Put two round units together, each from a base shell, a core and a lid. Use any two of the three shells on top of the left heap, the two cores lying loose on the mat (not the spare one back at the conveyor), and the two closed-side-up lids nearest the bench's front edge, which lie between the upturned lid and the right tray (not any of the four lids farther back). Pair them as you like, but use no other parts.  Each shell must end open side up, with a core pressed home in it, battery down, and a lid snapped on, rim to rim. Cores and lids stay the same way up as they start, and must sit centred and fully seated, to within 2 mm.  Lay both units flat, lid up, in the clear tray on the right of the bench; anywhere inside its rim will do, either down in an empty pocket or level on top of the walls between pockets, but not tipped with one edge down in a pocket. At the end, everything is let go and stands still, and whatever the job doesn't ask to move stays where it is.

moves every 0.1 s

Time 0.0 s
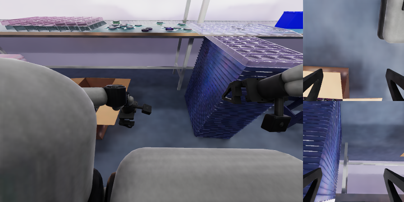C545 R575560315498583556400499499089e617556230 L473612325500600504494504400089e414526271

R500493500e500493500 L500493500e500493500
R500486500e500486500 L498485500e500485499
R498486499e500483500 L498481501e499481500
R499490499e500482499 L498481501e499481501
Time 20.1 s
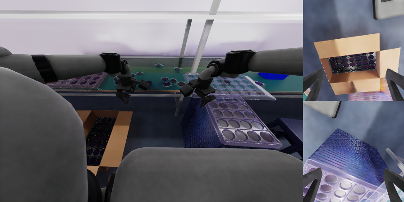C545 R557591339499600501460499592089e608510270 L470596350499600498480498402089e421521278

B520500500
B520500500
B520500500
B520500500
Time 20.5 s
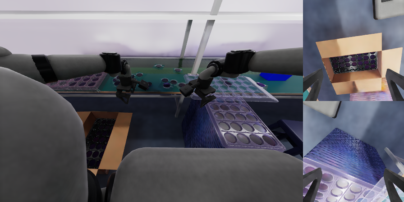C545 R556589342499600501460499592089e607509272 L469595352499600498480498402089e420519281

B520500500
B520500500
B520500500
B520500500
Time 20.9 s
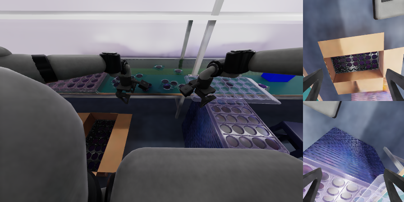C545 R558590341499600501459499591089e610510273 L471596350499600498481498402089e423520278

B520500500
B520500500
B521500500
B521500500
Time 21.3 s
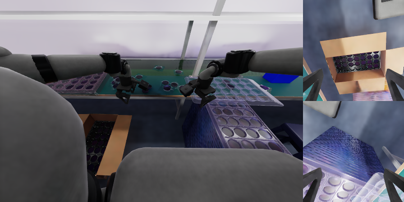C546 R559588343499600501461499592089e609508273 L472593354499600498479498402089e422518283

B521500500
B520500500
B520500500
B520500500
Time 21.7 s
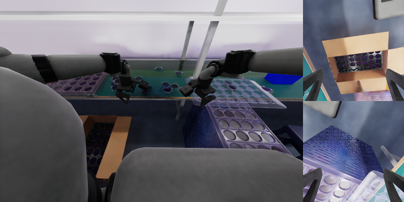C545 R560591341499600501460499592089e610511272 L473597352499600498480498402089e424521280

B520500500
B520500500
B520500500
B520500500
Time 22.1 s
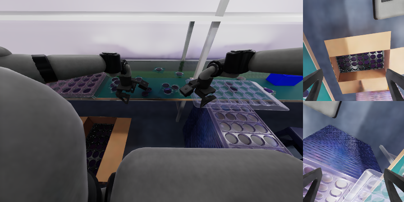C546 R558590339499600501459499591089e610509270 L471595348499600498481498402089e423520276

B520500500
B520500500
B520500500
B520500500
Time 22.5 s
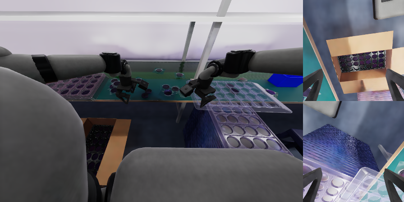C545 R558589341499600501460499592089e609509272 L472595351499600498480498402089e423519279

B520500500
B520500500
B520500500
B520500500
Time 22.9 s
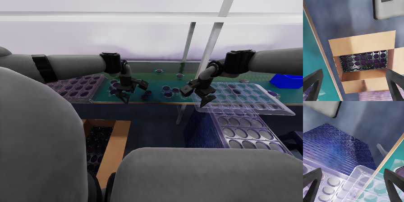C545 R558590338499600501460499592089e609510268 L471596348499600498480498402089e422520277

B520500500
B520500500
B520500500
B520500500
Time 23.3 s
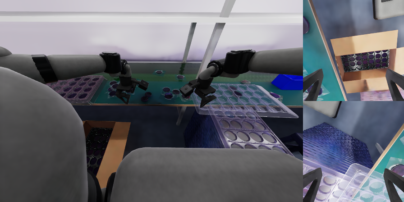C545 R559590342499600501459499591089e610510273 L472595352499600498480498402089e423520280

B520500500
B520500500
B520500500
B520500500
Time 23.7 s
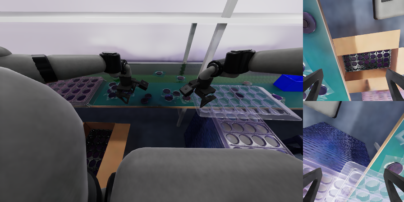C545 R561589337499600501460499592089e612509267 L474594347499600498480498402089e425519275

B520500500
B521500500
B521500500
B521500500
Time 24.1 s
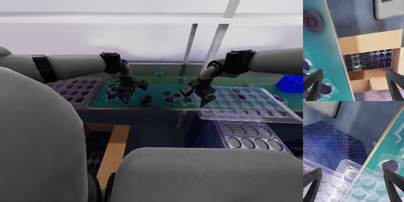C545 R555588342499600501460499592089e605507272 L468593352499600498480498402089e419518281

B520500500
B520500500
B520500500
B520500500
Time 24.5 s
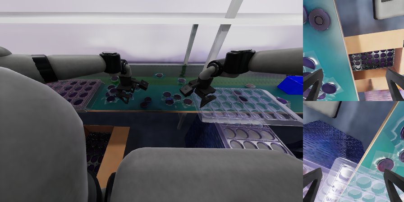C545 R559590340499600501460499592089e610510270 L472595351499600498479498402089e423520279

B520500500
B520500500
B520500500
B520500500
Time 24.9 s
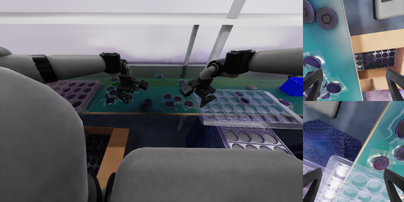C545 R560590339499600501460499592089e611510269 L473595349499600498480498402089e424520278

B520500500
B520500500
B520500500
B520500500
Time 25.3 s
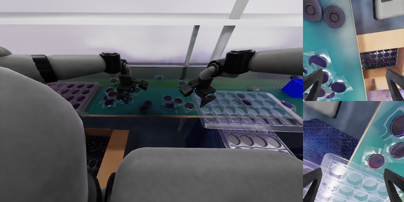C545 R555593339499600501460499592089e606512269 L468598348499600498480498402089e420523277

B520500500
B520500500
B520500500
B520500500
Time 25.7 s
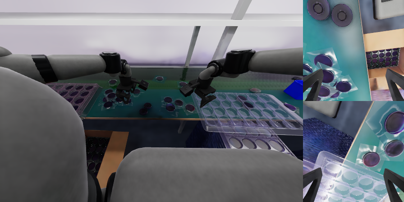C546 R556590343499600501458499591089e608510274 L469596351499600498482498402089e421520278

B520500500
B520500500
B520500500
B520500500
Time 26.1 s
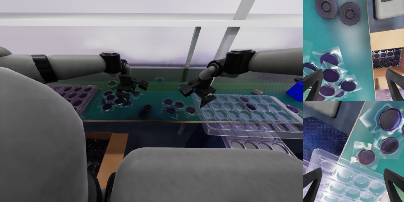C546 R560586338499600501460499592089e611505269 L473591349499600498480498402089e424516277

B520500500
B520500500
B520500500
B520500500
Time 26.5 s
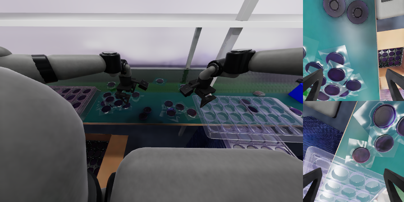C545 R557591340499600501460499592089e608510271 L470596350499600498480498402089e421521279

B520500500
B521500500
B521500500
B520500500
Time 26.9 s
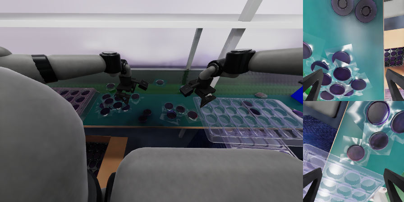C545 R558588339499600501460499592089e609507269 L471593349499600498480498402089e422518278

B520500500
B520500500
B520500500
B520500500
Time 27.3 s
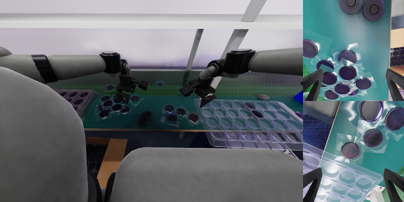C545 R558593340499600501460499592089e609513271 L471598351499600498479498402089e422523279

B520500500
B515500500
B510500500
B506500500
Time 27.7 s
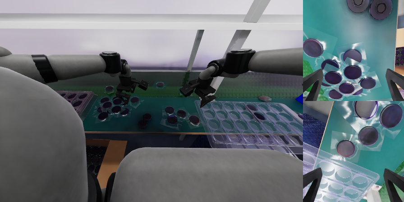C545 R558589334499600501460499592089e609509264 L471595344499600498480498402089e422519272

hold
hold
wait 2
L494503501500501500500
L487507502500503499500
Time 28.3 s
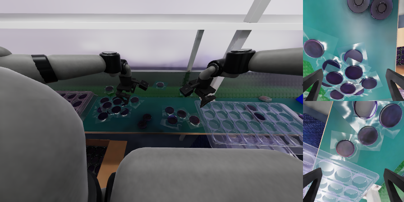C545 R558589334499600501460499592089e609509264 L471595344499600499477499403089e422520272

L474514505500507500500
L463520507500508500500
L454527506499511500491
L450530507499514500491
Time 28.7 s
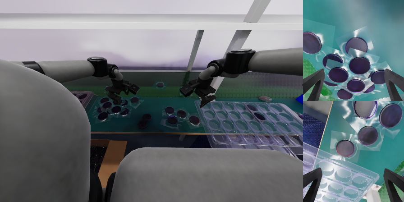C545 R558589334499600501460499592089e609509264 L457602348500600500461500408082e419522270

L453532506500512500492
L461534504499511500500
L478533501499508500500
L488531501499504500500
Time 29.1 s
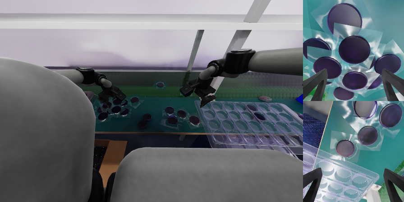C545 R558589334499600501460499592089e609509264 L441615350498600500450499414077e418527270

L502524499499503498500
L503518500
L500509500
L500504500
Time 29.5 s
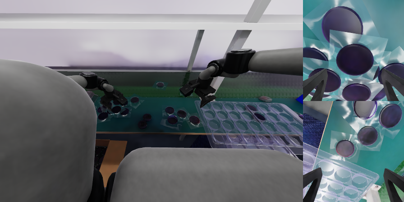C545 R558589334499600501460499592089e609509264 L442620350499600499448499415077e418531272

hold
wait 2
L500508499
L500514498
L501517497
